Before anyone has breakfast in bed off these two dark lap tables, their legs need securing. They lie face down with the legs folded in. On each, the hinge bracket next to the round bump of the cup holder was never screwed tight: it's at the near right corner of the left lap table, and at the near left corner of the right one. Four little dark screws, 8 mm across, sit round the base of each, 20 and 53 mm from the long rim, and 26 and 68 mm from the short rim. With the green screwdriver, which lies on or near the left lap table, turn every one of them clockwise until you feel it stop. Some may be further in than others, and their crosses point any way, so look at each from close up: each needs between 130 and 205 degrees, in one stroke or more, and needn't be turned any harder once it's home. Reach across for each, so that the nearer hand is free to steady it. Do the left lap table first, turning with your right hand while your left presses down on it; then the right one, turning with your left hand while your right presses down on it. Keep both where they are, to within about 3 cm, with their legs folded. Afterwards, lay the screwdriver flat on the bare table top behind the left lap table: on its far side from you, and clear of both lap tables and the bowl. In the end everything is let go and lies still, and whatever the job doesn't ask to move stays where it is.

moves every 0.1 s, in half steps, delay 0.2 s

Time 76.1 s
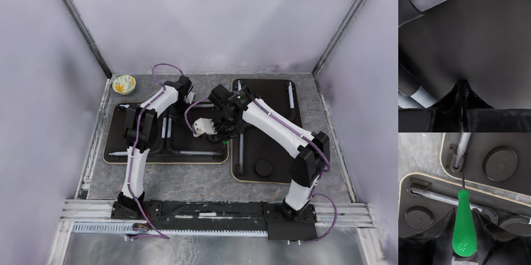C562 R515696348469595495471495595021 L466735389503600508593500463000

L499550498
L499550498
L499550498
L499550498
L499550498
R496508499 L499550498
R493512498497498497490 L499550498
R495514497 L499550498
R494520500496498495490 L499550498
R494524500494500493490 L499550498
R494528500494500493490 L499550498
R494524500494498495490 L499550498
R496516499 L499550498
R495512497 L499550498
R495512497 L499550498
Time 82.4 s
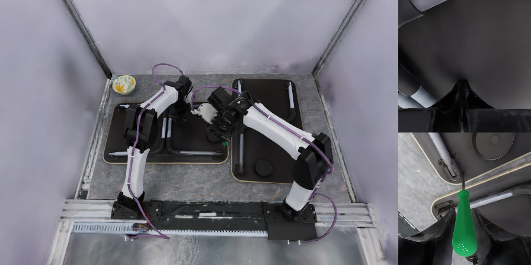C562 R514700352472595516547499588021 L466735389503600508593500463000

R504512501497568503490 L499550498
R506512500497570503490 L499550498
R506512498497570503490 L499550498
R506514498496570501490 L499550498
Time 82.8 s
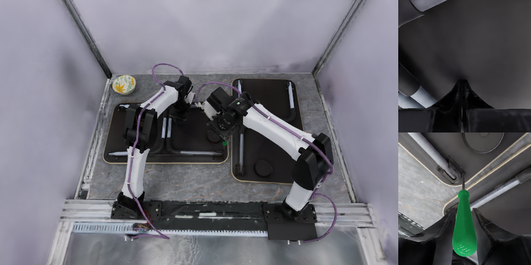C562 R515700352477595523569499573021 L466735389503600508593500463000

R503514497496570501490 L499550498
R503514497496568501490 L499550498
R503514497496568501490 L499550498
R503516497494568502490 L499550498
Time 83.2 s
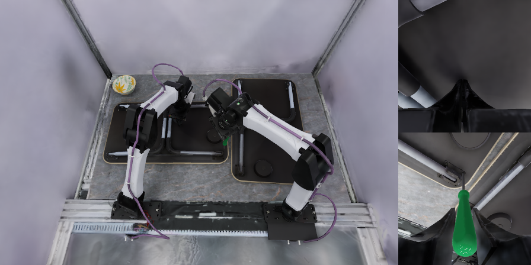C562 R516700353484594528586500550021 L466735389503600508593500463000

R503516495495570504490 L499550498
R503516495492570502490 L499550498
R503516495492570502490 L499550498
R501514496492568502490 L499550498
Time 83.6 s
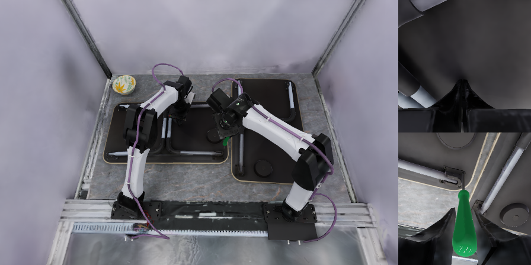C562 R517700353491594532597501525021 L466735389503600508593500463000

R501516496490568503490 L499550498
R501516496490568503490 L499550498
R501518496490568503490 L499550498
R501518496491568505490 L499550498
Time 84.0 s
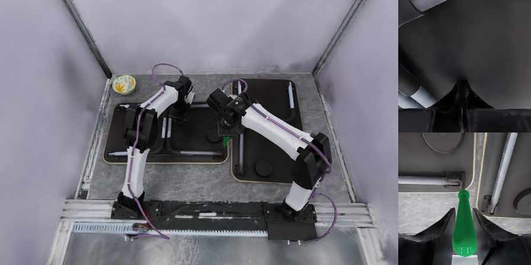C562 R518700353498594533600502500021 L466735389503600508593500463000

R501518496489568505490 L499550498
R501518496487570506490 L499550498
R501520498487570506490 L498550499
R501520498488570508490 L498550499
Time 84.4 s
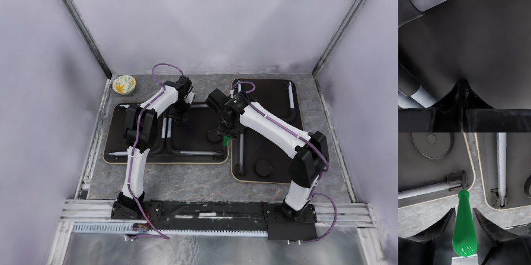C562 R519700353507595531595503470021 L466735389503600508593500463000

R501520498488570508490 L499550498
R500518500485570506490 L499548498
R501518502483570507490 L499548498
R501520502483570507490 L498546499
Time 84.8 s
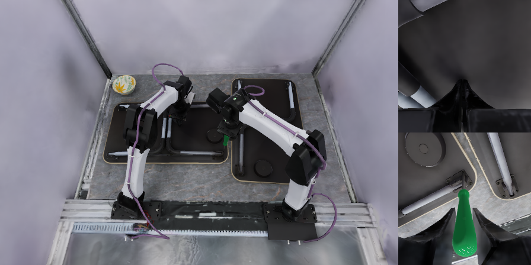C562 R521700353513596525583503445021 L465735389503600508593500463000

R502520501484570509490 L499546498
R501520502484568509490 L499546498
R501520502481568508490 L499544498
R499520504479568508490 L499544498
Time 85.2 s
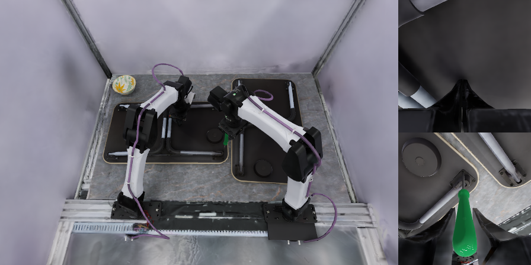C562 R522700353517597517564502423021 L465735389503600508593500463000

R499520504479568506490 L499544498
R501520502479568508490 L498544499
R502524501480570510490 L499544498
R500500500500500500490 L499544498
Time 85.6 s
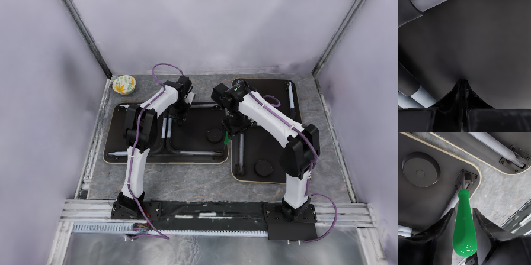C562 R524700354518598506541498409021 L465735389503600508593500463000

R500500500500500500490 L499542498
R501500502501494498490 L499544498
R503500503 L499544498
R503500503 L499546498
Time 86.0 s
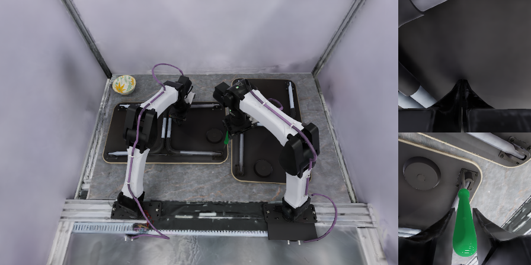C562 R524700354517599502533496406021 L465735389503600508593500463000

R506486505502494499490 L499548498
R506472507502488499490 L499548498
R508460506504484499490 L499550498
R509448504504482501490 L499550498
R504446499512458497490 L499550498
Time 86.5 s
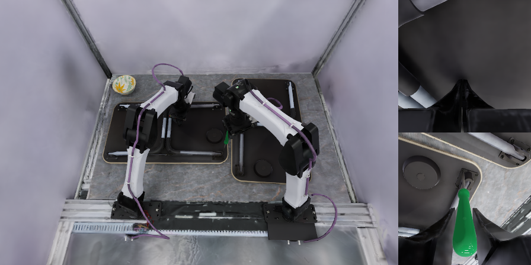C562 R524700354516599502536496407021 L465735389503600508593500463000

R503454495516432491490 L499550498
R495458491523398485490 L499550498
R490456493527372484490 L499550498
R491452490527354486490 L499550498
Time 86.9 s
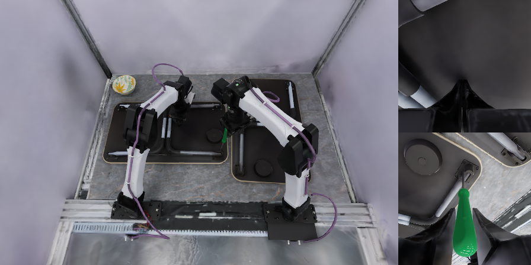C562 R521696354513599507554499416021 L465735389503600508593500463000

R492450488525344486490 L499550498
R499454488521340488490 L499550498
R494460502522338491490 L499550498
R489466514521338494490 L499550498
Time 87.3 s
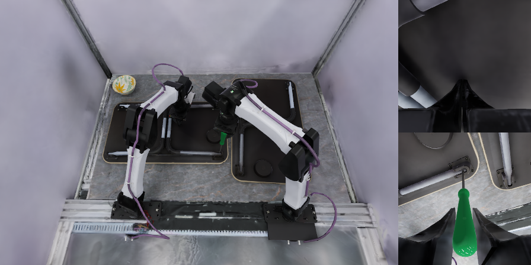C562 R516693351505597522595502468021 L465735389503600508593500463000

R486470517520338496490 L499548498
R484470515520336498490 L499548498
R481470512519336501490 L499548498
R480472510518336503490 L499548498
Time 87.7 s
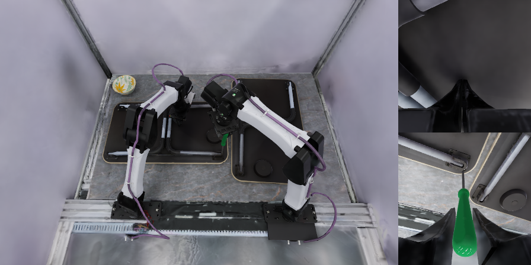C562 R514691350491597522594501533021 L465735389503600508593500463000

R478472511518334505490 L499548498
R476472509516334506490 L499546498
R478480509515334502490 L499546498
R480492502513334496490 L499546498
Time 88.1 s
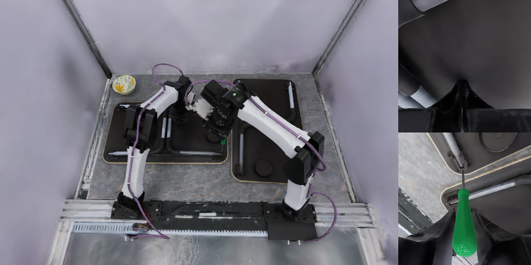C562 R512690349476597510545501589021 L465735389503600508593500463000

R484498494513334494490 L499546498
R491498484517334493490 L499546498
R498496478520336496490 L499546498
R503496482516380497490 L499546498
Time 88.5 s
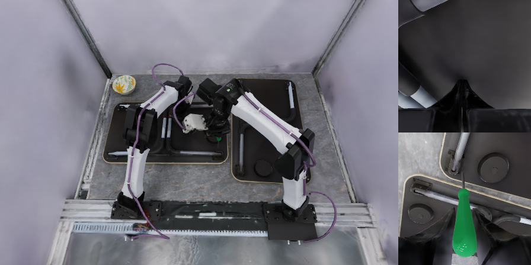C562 R507690349474596492460497592021 L465735389503600508593500463000

R504500493510424497490 L499546498
R508502498505462496490 L499546498
R509506502501482496490 L499546498
R507514502498492492490 L499546498
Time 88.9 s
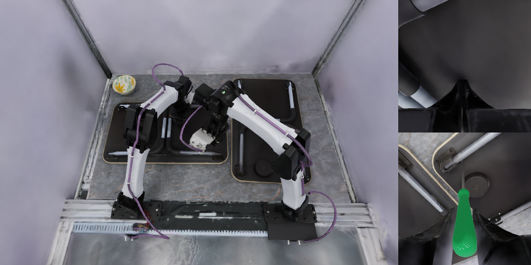C562 R506690347480597485417492556021 L465735389503600508593500463000

R505522503497496490490 L499546498
R503526503495498489490 L499546498
R501524504495498491490 L499546498
R503520503498498492490 L499548498
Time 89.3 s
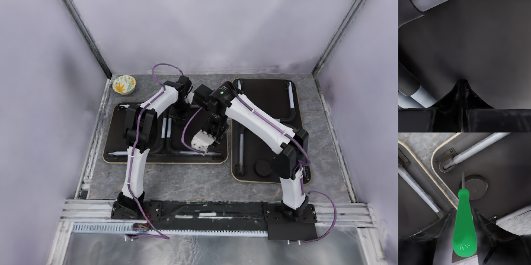C562 R505692347483597483414494551021 L465735389503600508593500463000

R505516503 L499548498
R505508503 L499548498
R505506503 L499548498
R505502503 L499548498
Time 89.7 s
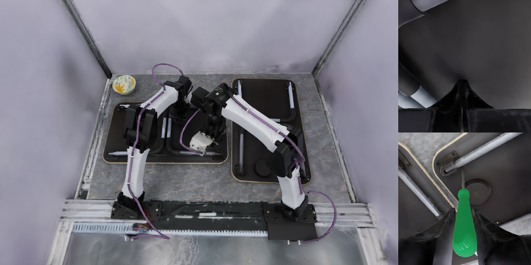C562 R505696347485597480414497551021 L465735389503600508593500463000

R505500503 L499550498
R507500502 L499550498
R507500502 L499550498
R507500502 L499550498
R505498503 L499550498
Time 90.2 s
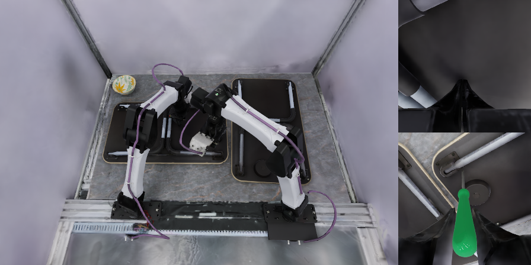C562 R505696347485597480414497551021 L465735389503600508593500463000

R505498503 L499550498
R505496503 L499550498
R505498503 L499550498
R503496503 L499550498
R502496501 L499550498
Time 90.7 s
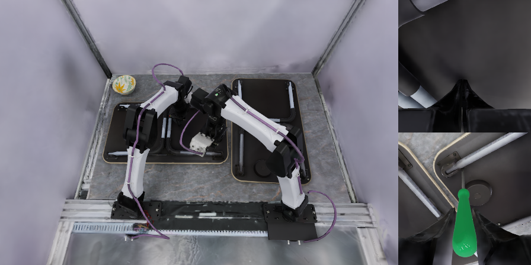C562 R505697347486597480414498551021 L465735389503600508593500463000

R501496502 L499550498
R500496500 L499550498
R500494500 L499550498
R500496500 L499550498
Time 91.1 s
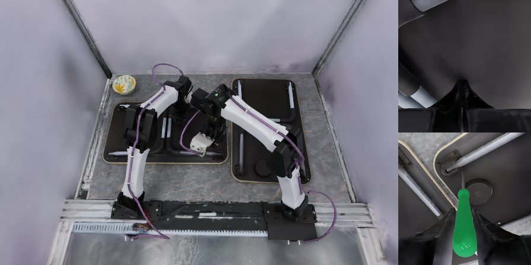C562 R506697347487597481414498551021 L465735389503600508593500463000

R500496500 L499550498
R500496500 L499550498
R500496500 L499550498
R500496500 L499550498
R500496500 L499550498
R500496500 L499550498
R500496500 L499550498
R500496500 L499550498
R494498495 L499550498
R490500493500498500490 L499550498
R490502493 L499550498
R492504494 L499550498
R496508499 L499550498
R497514503498500499490 L499550498
R499520502497500497490 L499550498
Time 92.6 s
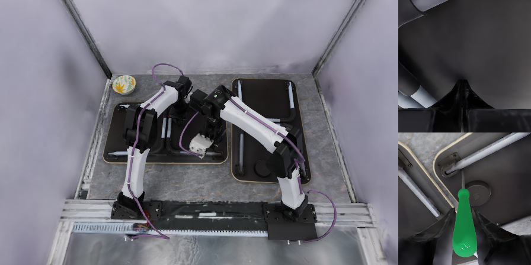C562 R505697346487597481413498549021 L465735389503600508593500463000

R498520501494500495490 L499550498
R498520501494500495490 L499550498
R498520501494500495490 L499550498
R498520501494502495490 L499550498
R500520500494502495490 L499550498
R500520500496502495490 L499550498
R500518500496502495490 L499550498
R500514500 L499550498
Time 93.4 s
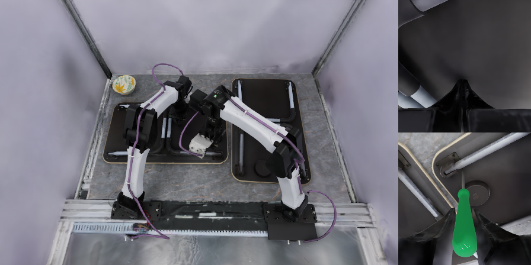C562 R504697346487597481413498549021 L465735389503600508593500463000

R500508500 L499550498
L499550498
L499550498
L499550498
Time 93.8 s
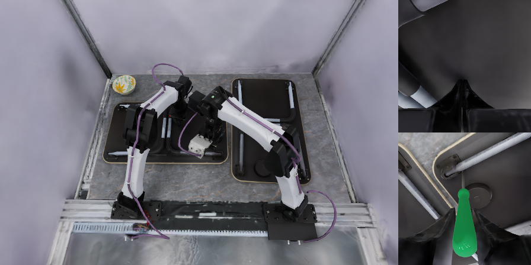C562 R504699346489597479413500549021 L465735389503600508593500463000

R503500495 L499550498
R504502491 L499550498
R504502486 L499550498
R508502483 L499550498
R508502485 L499550498
R509496487 L499550498
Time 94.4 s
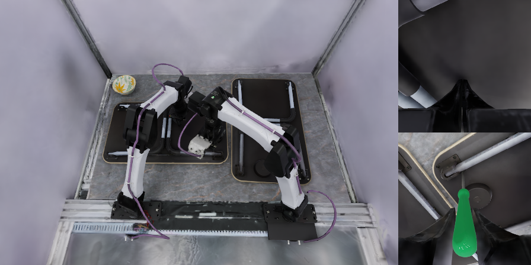C562 R504700346489597480413500549021 L465735389503600508593500463000

R505496494 L499550498
R502496501 L499550498
R501496504 L499550498
R501496504 L499550498
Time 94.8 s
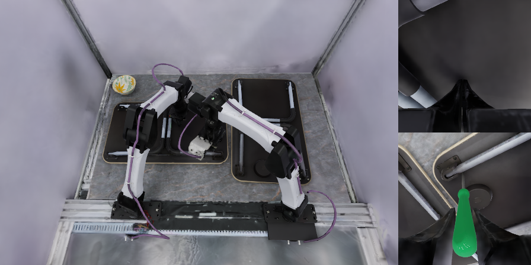C562 R504700345489597480413500549021 L465735389503600508593500463000

R501496504 L499550498
R502496501 L499550498
R503496503 L499550498
R503496503 L499550498
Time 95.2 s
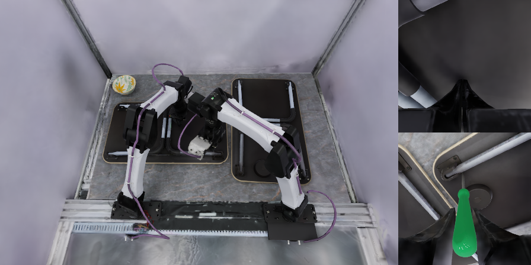C562 R504700346489597480413500549021 L465735389503600508593500463000

R502496501 L499550498
R502496501 L499550498
R502496501 L499550498
L499550498
L499550498
L499550498
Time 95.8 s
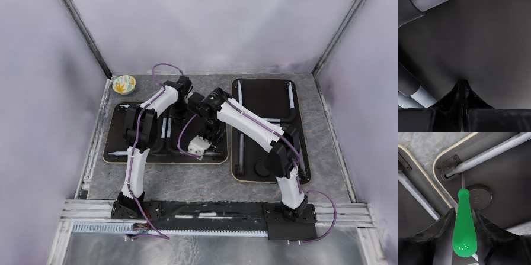C562 R504700346489597480413501549021 L465735389503600508593500463000

L499550498
L499550498
L499550498
R499502498 L499550498
L499550498
L499550498
L499550498
R500514500499504502490 L499550498
R500518500499508502490 L499550498
R501520502499516502490 L499550498
R501514504497526503490 L499550498
R502514506497540505490 L499550498
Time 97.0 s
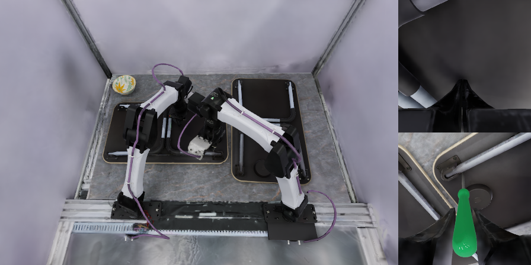C562 R504700346489597480413500550021 L465735389503600508593500463000

R502514506495550506490 L499550498
R504516507495556506490 L499550498
R504516507495560506490 L499550498
R504516507495562506490 L499550498
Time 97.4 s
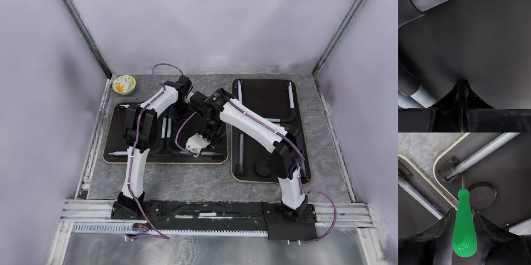C562 R504700346484597482422499563021 L465735389503600508593500463000

R504516507493562504490 L499550498
R504514505495548504490 L499550498
R505516503494532502490 L499550498
R506514498496518499490 L499550498
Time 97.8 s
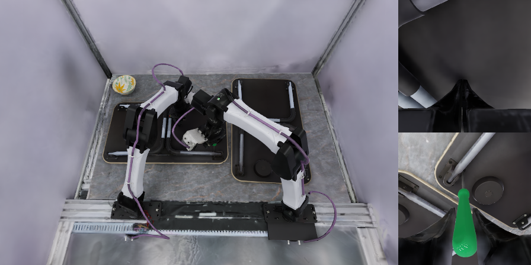C562 R504700347477596486441497581021 L465735389503600508593500463000

R504516499496510499490 L499550498
R500500500500500500490 L499550498
L499550498
L499550498
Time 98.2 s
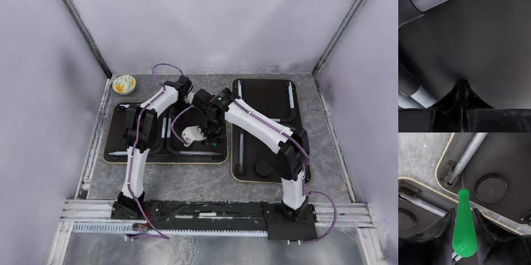C562 R504700348475596488448497585021 L465735389503600508593500463000

L499550498
L499550498
L499550498
L499550498
L499550498
L499550498
L499550498
L499550498
L499550498
R501500502498518501490 L499550498
R501502504499534502490 L499550498
R501506504499548502490 L499550498
R503508503497558503490 L499550498
R505510503497564503490 L499550498
R505512503497568503490 L499550498
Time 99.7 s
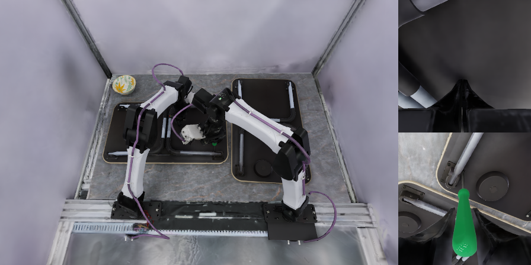C562 R504700348474596490457497590021 L465735389503600508593500463000

R505510503495570504490 L499550498
R507510502494570502490 L499550498
R507512502494570502490 L499550498
R506510500494570502490 L499550498
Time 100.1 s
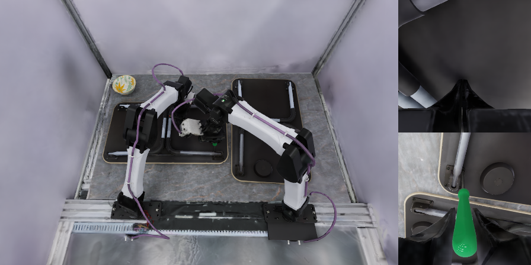C562 R504700349470595497479497598021 L465735389503600508593500463000

R508512500494570502490 L499550498
R508514500494570502490 L499550498
R508516498494570502490 L499550498
R508516498494570502490 L499550498
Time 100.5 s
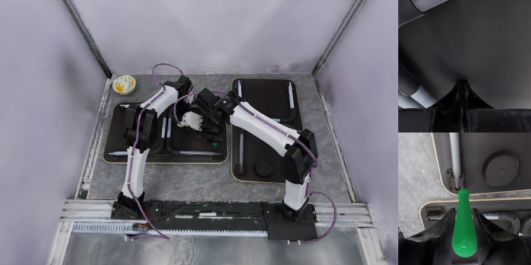C562 R504700350469595504507498600021 L465735389503600508593500463000

R507516496494570500490 L499550498
R509518495494570500490 L499550498
R509518495494570500490 L499550498
R511520495494572500490 L499550498
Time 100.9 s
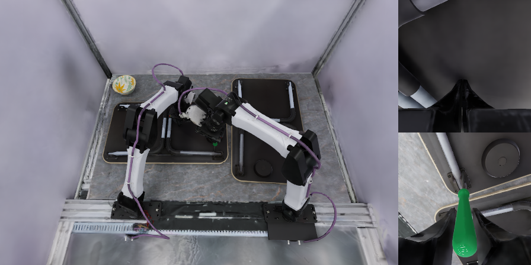C562 R505700350470595513535499594021 L465735389503600508593500463000

R511520495494570500490 L499550498
R510522493494570500490 L499550498
R510524491494570500490 L499550498
R510526491494570500490 L499550498
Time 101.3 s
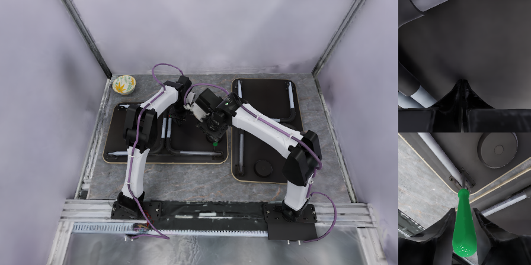C562 R505700351474594520561500579021 L465735389503600508593500463000

R507526490494570500490 L499550498
R507526488493568498490 L499550498
R507524488493568498490 L499550498
R506524486493568498490 L499550498
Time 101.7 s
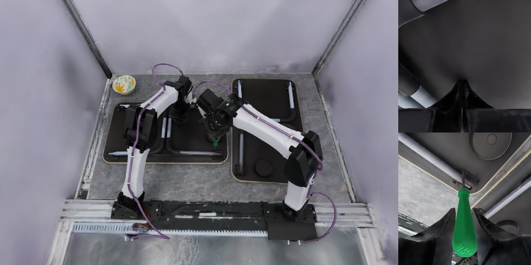C562 R506700352480594526583502555021 L465735389503600508593500463000

R504526486493566498490 L499550498
R504524486493566498490 L499550498
R502526487491566498490 L499550498
R502526487491566498490 L499550498
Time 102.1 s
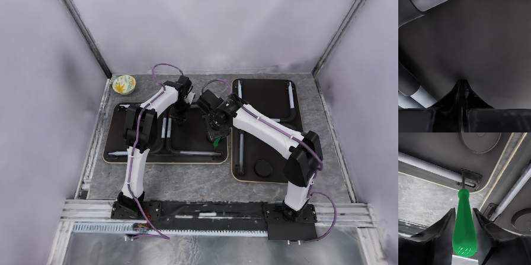C562 R507700352487594530596504529021 L465735389503600508593500463000

R502528487491566498490 L499550498
R500530487491566498490 L499550498
R500530487489566499490 L499550498
R499530488489566499490 L499550498
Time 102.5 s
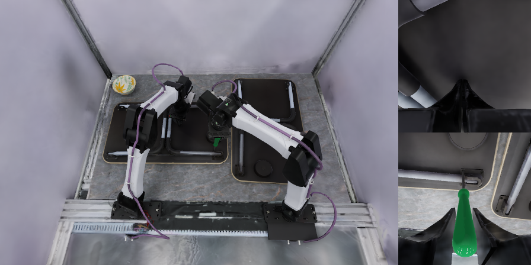C562 R509700352494595532600506501021 L465735389503600508593500463000

R499532488487564500490 L499550498
R499532488487564500490 L499550498
R499532488485566500490 L499550498
R499532490485566500490 L499550498
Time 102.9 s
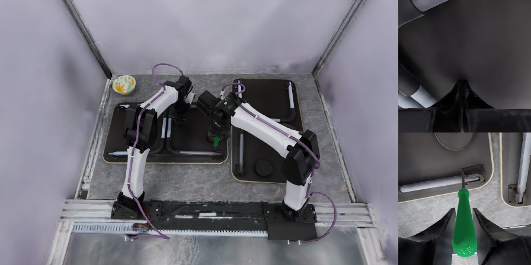C562 R510700352502595531596507473021 L465735389503600508593500463000

R499532490484566501490 L499550498
R500532492484566503490 L499550498
R500528492482568503490 L499550498
R500528494482568503490 L499550498
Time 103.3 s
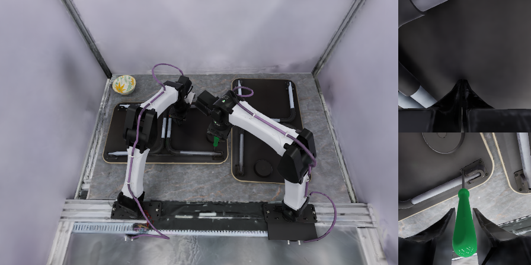C562 R510700352509596526585507448021 L465735389503600508593500463000

R496530495481568506490 L499550498
R496530493481566506490 L499550498
R496530495479566506490 L499550498
R494530495479566506490 L499550498
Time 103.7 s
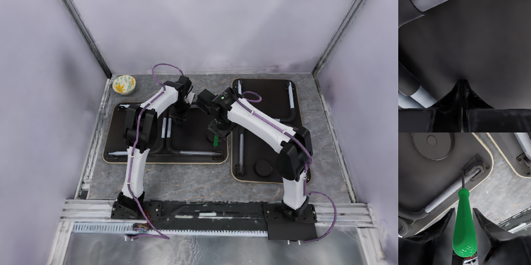C562 R512700352513597519567506426021 L465735389503600508593500463000

R497530497477566507490 L499550498
R498530494479566508490 L499550498
R496528495483550507490 L499550498
R500500500500500500490 L499550498
